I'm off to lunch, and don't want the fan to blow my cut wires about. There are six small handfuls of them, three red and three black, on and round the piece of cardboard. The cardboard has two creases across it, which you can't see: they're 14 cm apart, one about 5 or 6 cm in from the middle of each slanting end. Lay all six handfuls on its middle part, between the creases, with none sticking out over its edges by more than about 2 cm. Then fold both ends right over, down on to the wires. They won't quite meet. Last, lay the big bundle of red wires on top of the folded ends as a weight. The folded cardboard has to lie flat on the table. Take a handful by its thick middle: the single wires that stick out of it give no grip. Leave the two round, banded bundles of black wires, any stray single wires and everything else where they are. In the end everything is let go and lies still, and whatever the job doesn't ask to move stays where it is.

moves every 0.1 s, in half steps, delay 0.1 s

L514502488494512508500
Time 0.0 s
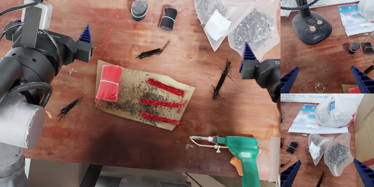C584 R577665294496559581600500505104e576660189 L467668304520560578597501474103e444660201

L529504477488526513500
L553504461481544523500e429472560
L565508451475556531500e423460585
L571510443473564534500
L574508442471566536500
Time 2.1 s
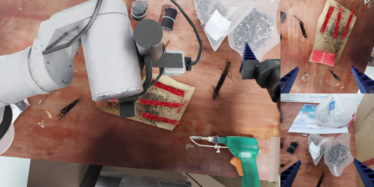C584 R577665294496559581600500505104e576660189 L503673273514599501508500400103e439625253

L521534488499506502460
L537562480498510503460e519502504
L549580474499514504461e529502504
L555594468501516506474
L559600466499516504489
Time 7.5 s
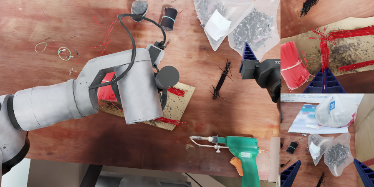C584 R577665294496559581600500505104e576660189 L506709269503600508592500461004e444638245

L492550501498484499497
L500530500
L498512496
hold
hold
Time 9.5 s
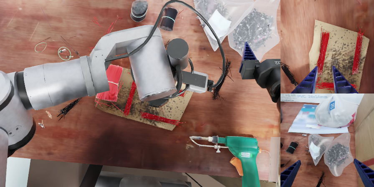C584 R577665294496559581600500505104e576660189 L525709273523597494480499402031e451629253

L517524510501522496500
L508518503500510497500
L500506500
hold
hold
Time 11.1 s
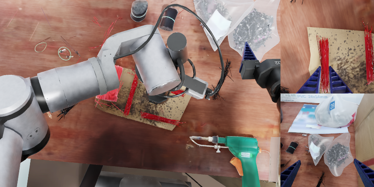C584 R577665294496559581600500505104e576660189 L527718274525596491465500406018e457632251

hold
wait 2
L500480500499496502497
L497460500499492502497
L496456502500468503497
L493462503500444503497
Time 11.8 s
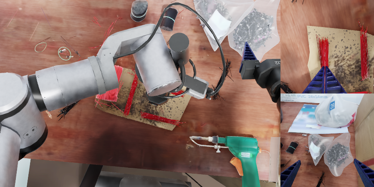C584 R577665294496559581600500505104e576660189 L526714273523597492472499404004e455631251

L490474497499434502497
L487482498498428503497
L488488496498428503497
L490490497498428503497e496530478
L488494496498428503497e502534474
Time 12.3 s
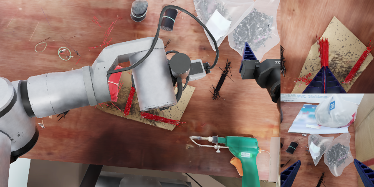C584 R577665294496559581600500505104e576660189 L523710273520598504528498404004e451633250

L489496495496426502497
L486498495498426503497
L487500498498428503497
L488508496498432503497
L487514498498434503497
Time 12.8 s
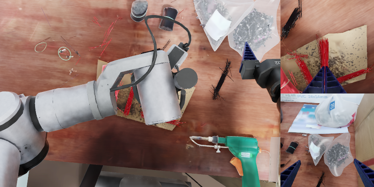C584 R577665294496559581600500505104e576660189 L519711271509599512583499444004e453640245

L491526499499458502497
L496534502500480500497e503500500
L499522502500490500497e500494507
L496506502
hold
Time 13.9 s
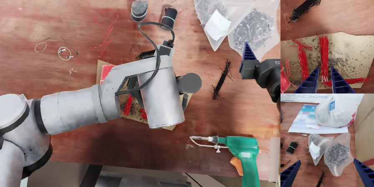C584 R577665294496559581600500505104e576660189 L516713270502599513596501471025e454641244

L513476472499572502500e489466529
L511490468499578502500e493468527
L511498468500580503500
L512500467500578503500
L513500465499578502500
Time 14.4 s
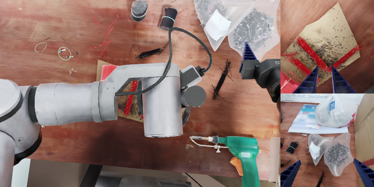C584 R577665294496559581600500505104e576660189 L520707262509599507552501414027e453634249

L511500468499578502500
L511506468499574502500
L511510468498572503500
L508520476499550502500
L504528488500530500500
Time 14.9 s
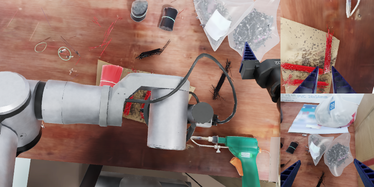C584 R577665294496559581600500505104e576660189 L523709254509600499487500401027e455630252

L499520494499514502500
L501508498
L501500498
hold
hold
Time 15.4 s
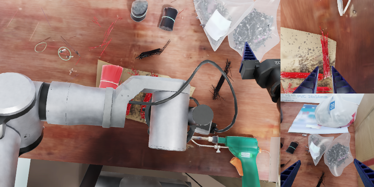C584 R577665294496559581600500505104e576660189 L523712253508600497477499403027e456631252

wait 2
L500512500501498498500
L498526499
L496534495
L497534498499498502500
L498520499
L498508499
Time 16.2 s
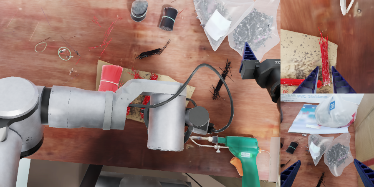C584 R577665294496559581600500505104e576660189 L523718252509600498479500402027e456633250

hold
hold
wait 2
L500500500500500500472
L500500500500500500472
L500500500500500500486
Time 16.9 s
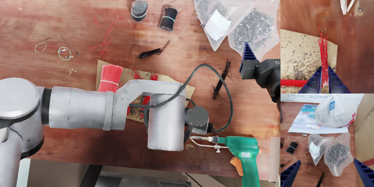C584 R577665294496559581600500505104e576660189 L523718252508600498479500402014e456634250

hold
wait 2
L500476500500496500497
L500454503500494500497
L501448516501464498497
L500456527502436497497
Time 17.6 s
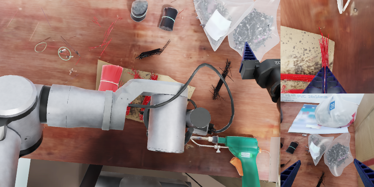C584 R577665294496559581600500505104e576660189 L522714252507600498486499401004e456632251

L497472528501424498497
L494484528501420498497
L496490526501420498497
L494494528501420498497
L497498528500420497497
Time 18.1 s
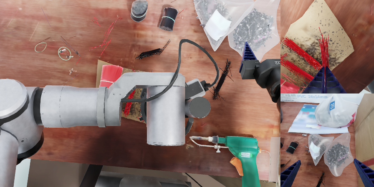C584 R577665294496559581600500505104e576660189 L520709258507600505553501415004e454635249

L494500528498420499497
L493508527498424499497
L494516525501426498497
L495530516500452500497
L499540509498476499497e504502498
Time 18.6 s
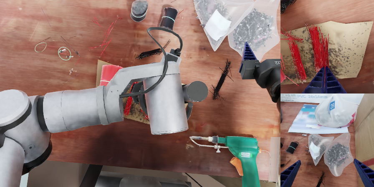C584 R577665294496559581600500505104e576660189 L518712264502600509594501467004e455639245

L500524507500490500497e499496504
L495508504
hold
hold
hold
L499480502500500500529
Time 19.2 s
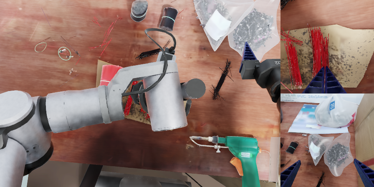C584 R577665294496559581600500505104e576660189 L518717265502600509596500474004e456639245

L499462502500500500529
L501450530504520495520
L501448557506542492500
L497466579510554490500
L498484585511562488500e474462526
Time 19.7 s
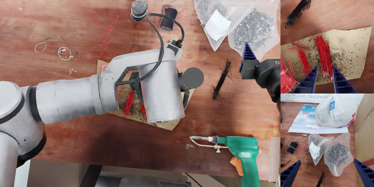C584 R577665294496559581600500505104e576660189 L517708271506599510588499452031e453634249

L490494589510564490500
L488498588510564493500
L489506581510560493500
L489508576507556493500
L491520553504534495500
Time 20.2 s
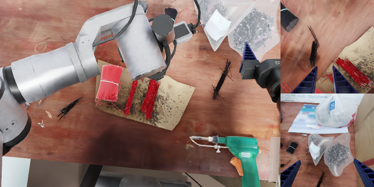C584 R577665294496559581600500505104e576660189 L517707290521597510548499413031e449627254

L495530534502516497500
L500520510501508498500
L496508502
hold
hold
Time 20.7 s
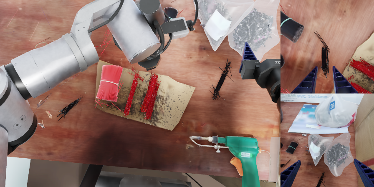C584 R577665294496559581600500505104e576660189 L515712298524597508531500405031e452627254

hold
L500514503
L501528506
L499536502
L500536500
L498522499
L498508499
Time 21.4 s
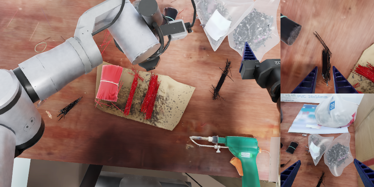C584 R577665294496559581600500505104e576660189 L516718299525597508532500405031e454629253

hold
hold
L500500500500502500468
L500500500500502500468
L500500500500500500482
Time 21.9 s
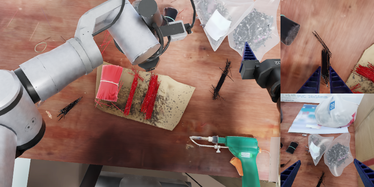C584 R577665294496559581600500505104e576660189 L516719299524597508531500405011e454629253

hold
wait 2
L502478501
L502458501
L496440482499478502497
L491432461496456502497
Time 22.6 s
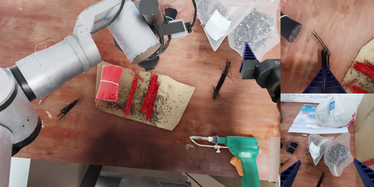C584 R577665294496559581600500505104e576660189 L514714298523597508535500406004e452628253

L489456440496444502497
L486482431495432504497
L483496421492430504497
L483496424494430505497e491542469
L483512431495434504497e499548464
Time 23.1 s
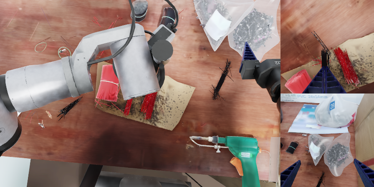C584 R577665294496559581600500505104e576660189 L509708281510598514582499443004e444630251

L491530434494438501497
L491542464496464502497
L501544486497490500497
L497528498
L497510498
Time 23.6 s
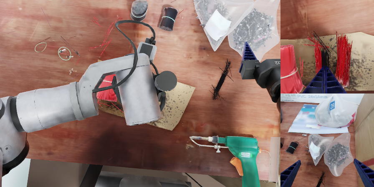C584 R577665294496559581600500505104e576660189 L507716271504599514597500474004e445639244

hold
hold
L500480500500502500540
L500458500500502500540
L494424505503498500540
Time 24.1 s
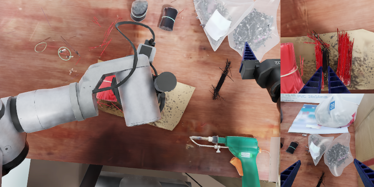C584 R577665294496559581600500505104e576660189 L507714270503599513596500473023e443638244

L486400512504496498540
L448432521505490496533
L410474529507482497518e413468491
L413498518503482500505e421472487
L443498513504490498500
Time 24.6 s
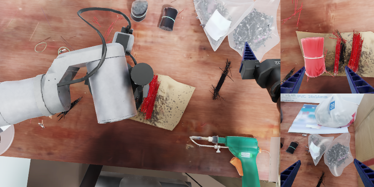C584 R577665294496559581600500505104e576660189 L494701274503599516598500482079e432632246

L475502504
L492498504
L504494505
L504494505
L502496504
L501496506
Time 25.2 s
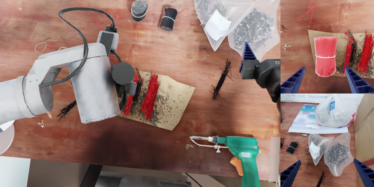C584 R577665294496559581600500505104e576660189 L488701275502599517599500485079e427630244

L500496503
hold
hold
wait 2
L501518498
L501534496500502500500
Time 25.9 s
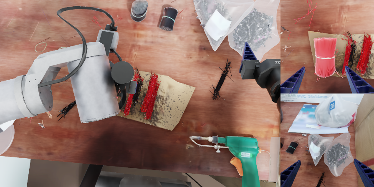C584 R577665294496559581600500505104e576660189 L488701275503598518599500485079e427631244

L499560492
L497580490
L495570489
L496554492
L499530494
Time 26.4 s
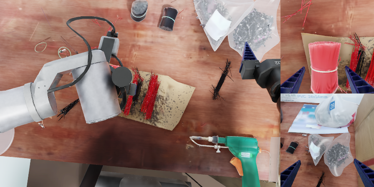C584 R577665294496559581600500505104e576660189 L489713275504598518599499485079e428635241

L497514490
L499504494
L499504494
L499504494
L499504494
L499504494
hold
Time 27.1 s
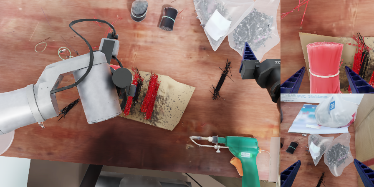C584 R577665294496559581600500505104e576660189 L488717275503598518599500485079e428636240

hold
hold
hold
L500500500500502500460
L500500500500502500460
L500500500500500500460
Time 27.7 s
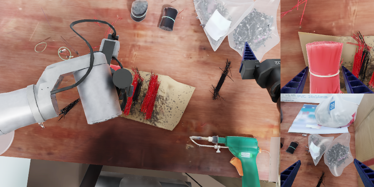C584 R577665294496559581600500505104e576660189 L488717275503598517599500484066e428636240

L500500500500500500460
L500500500500500500460
L500500500500500500460
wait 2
L502478504
L503456507
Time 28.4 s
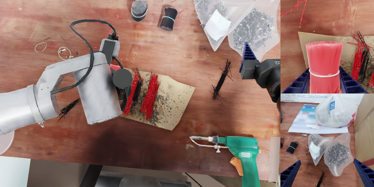C584 R577665294496559581600500505104e576660189 L488717274503599517599500484053e429636241

L520458551
L534468593
L540482615
L539490617
L535508605
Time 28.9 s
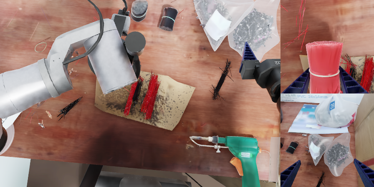C584 R577665294496559581600500505104e576660189 L495711290503599517598500482053e438632248

L531520597e594492521
L516532553e568504505
L505536521
L496524505
L500506503
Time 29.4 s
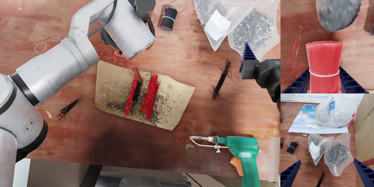C584 R577665294496559581600500505104e576660189 L500718305503598517599500483053e454631251

hold
hold
R500500500500500500460 L499500502500498500519
R500500500500500500460 L499500502500498500519
R500500500500500500460 L499500502500500500516
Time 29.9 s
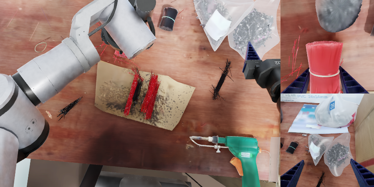C584 R577665294496559581600500505091e576660189 L500718305503598517599500483054e454631251

R500500500500500500461
R500500500500500500474
R500500500500500500489
hold
hold
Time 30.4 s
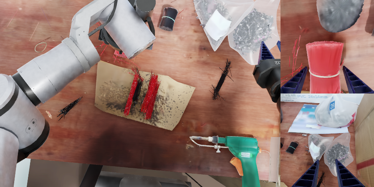C584 R577665294496559581600500505033e577660189 L500718305503598517599500483071e454631251

hold
L502476501
L502454501
Re539494494 L491422491500504500500
Re553490491 L482402477497510500500
R494524491490506500500 L454438444493526503500
R486544485480514503500 L430482412489538505500
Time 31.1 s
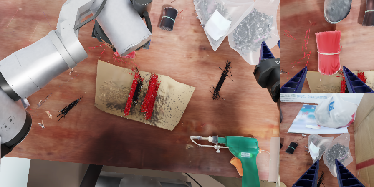C584 R577666294497560580600500504033e581659189 L496703301503599515597501477071e445627252

R473576476467524508500e505496531 L411508391486540509500
R468600469457532508500e502494541 L415506392487542508500
R465616463451536506500 L412508390487544508500
R464620461449540510500 L410508388486544509500
R470620466454534509500e490490547 L419520394486540509500
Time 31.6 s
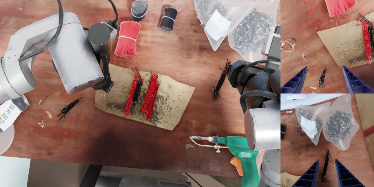C584 R570689286510584553597504476033e575659197 L475702276500600504583502444071e422626244

R481616472462528505500e510488537 L423530402487538508500
R502592484478516499500 L451546435490522503500
R508568496492508497500 L479554468496508502500
R514534498500506497500e530498499 L494536488
R515514496e532496501 L495514489
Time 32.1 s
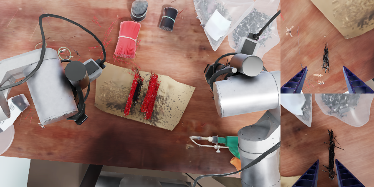C584 R564711281512594531592501462033e571658203 L462711261497600498569501428071e411625236

R519502501 L498502496
R515502503 L498502496
R515502503 L496502495
R516500502 L496502495
R510500500 L498502496
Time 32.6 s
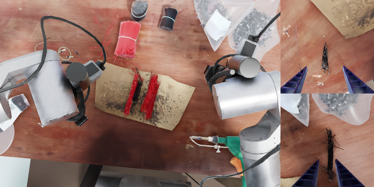C584 R565712281513594531592501461033e574658203 L462712260496600497569500428071e412626235

R504500501
hold
hold
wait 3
R501506498
R501510496
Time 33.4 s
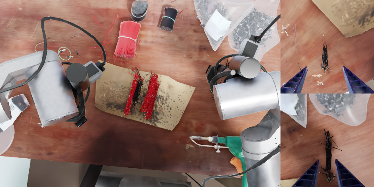C584 R566712281513594532592500460033e575658203 L462712260496600497569500428071e412626235

R500514493e529494501
R500514493e538492505
R504512495
R498512496
R499514494
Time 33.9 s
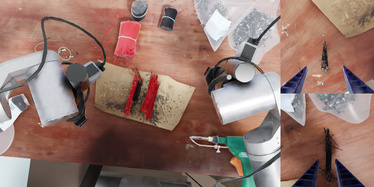C584 R566715281513594532592501460033e580657203 L462712260496600497569500428071e412626235

R500514493e526492504
R500514493e533490506
R505510496
R500510497
R501510498
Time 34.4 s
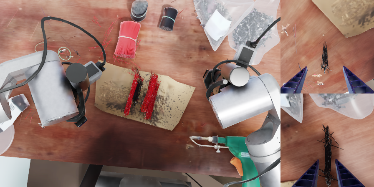C584 R566718280513594532592501460033e584656203 L462712260496600497569500428071e412626235

R501510496e515494506
R501510496e519492508
R502506501
R500506500
R501508498
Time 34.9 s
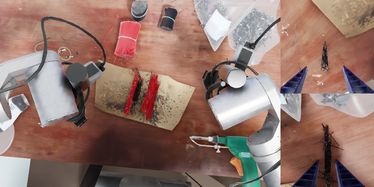C584 R566720279513594532592500460033e586655203 L462712260496600497569500428071e412626235

R500500500
R500500500
hold
R501500498
hold
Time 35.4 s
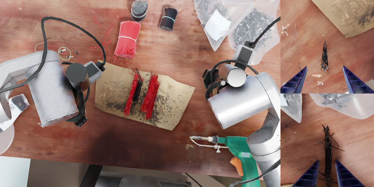C584 R566720280513594532592500460033e586655204 L462712260496600497569500428071e412626235

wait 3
R498498499502500501468 L500500500500500500461
R498496499502500501468 L500500500500500500461
R500474500500500500481 L500500500500500500474
R500450500 L500500500500500500493
R451446499507496510500
